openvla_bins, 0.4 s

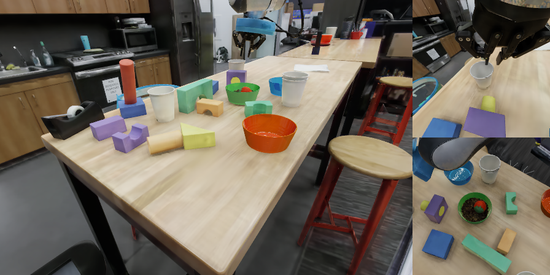R 170 -366 916, -5 58 82, 98 17 -6, 29. Camera 262, -4 -87 -49

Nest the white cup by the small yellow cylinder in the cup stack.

128 128 128 128 128 128 81
